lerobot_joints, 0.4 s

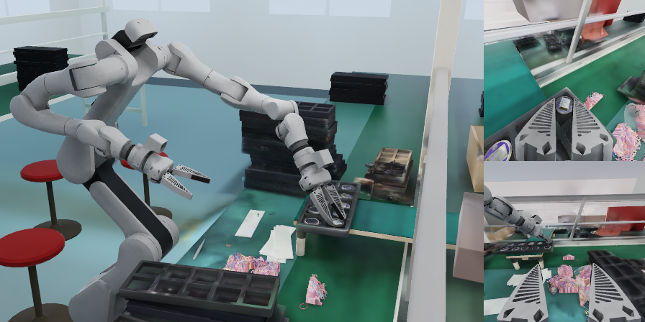R joints -127 3 7 -164 5 -18 5, 345 -258 274, 94 -1 -35, -1 -100 -1, 119. L joints -12 5 59 -53 -56 48 6, 749 -124 178, 57 -42 -71, -58 -81 1, 41. Camera 974 -1609 903, -32 88 -34, 94 34 0
{"right_j1.pos": -127.0, "right_j2.pos": 3.0, "right_j3.pos": 7.3, "right_j4.pos": -164.1, "right_j5.pos": 5.2, "right_j6.pos": -17.5, "right_j7.pos": 4.7, "right_grip.pos": 99, "left_j1.pos": -11.6, "left_j2.pos": 4.6, "left_j3.pos": 59.3, "left_j4.pos": -53.5, "left_j5.pos": -55.9, "left_j6.pos": 47.9, "left_j7.pos": 6.4, "left_grip.pos": 34}

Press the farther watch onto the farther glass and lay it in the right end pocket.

{"right_j1.pos": -127.0, "right_j2.pos": 3.0, "right_j3.pos": 7.3, "right_j4.pos": -164.1, "right_j5.pos": 5.2, "right_j6.pos": -17.5, "right_j7.pos": 4.7, "right_grip.pos": 99, "left_j1.pos": -11.3, "left_j2.pos": 4.1, "left_j3.pos": 59.9, "left_j4.pos": -51.8, "left_j5.pos": -55.3, "left_j6.pos": 46.5, "left_j7.pos": 5.6, "left_grip.pos": 28}
